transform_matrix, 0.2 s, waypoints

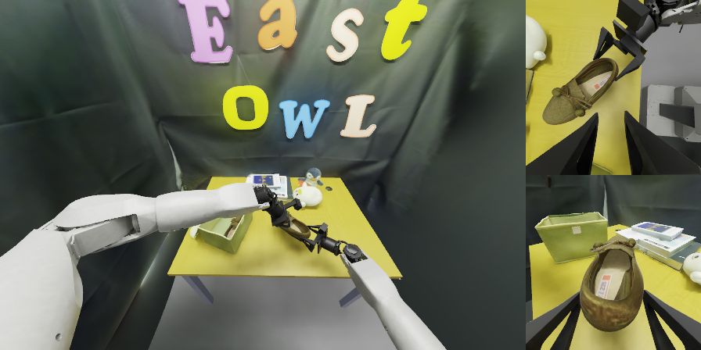R 566 -155 154, 61 76 -23, 78 -63 -1, 78. L 546 -46 272, 3 -53 -85, -100 -8 1, 34. Base. Camera 154 59 847, 79 1 -61, 1 -100 0
right matrix: 0.155 0.776 0.611 0.566 0.169 -0.630 0.758 -0.155 0.973 -0.015 -0.229 0.154; gripper: 0.078
left matrix: 0.074 -0.997 0.034 0.546 -0.843 -0.081 -0.531 -0.046 0.532 0.011 -0.847 0.272; gripper: 0.034
base: 0.000 0.000 0.000

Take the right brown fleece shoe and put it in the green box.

right matrix: 0.111 0.913 0.393 0.569 0.195 -0.408 0.892 -0.143 0.975 -0.022 -0.223 0.164; gripper: 0.037
left matrix: 0.063 -0.997 0.049 0.551 -0.838 -0.080 -0.540 -0.049 0.542 -0.007 -0.840 0.279
